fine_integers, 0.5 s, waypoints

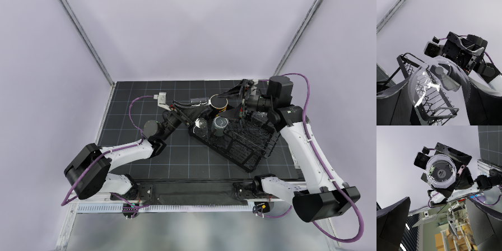R 250 -101 378, 37 90 -23, -28 -13 -95, 79. L 263 -24 357, 55 -70 46, -71 -10 70, 61. Camera -111 15 856, 50 1 -87, -1 -100 -2
24970,-10063,37850,-17297,5283,-1276,7886,26349,-2425,35660,11733,37,11867,6140

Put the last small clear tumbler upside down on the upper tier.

27154,-4554,36681,-17253,5214,-1321,8008,26475,-2201,36355,11446,179,11998,1992
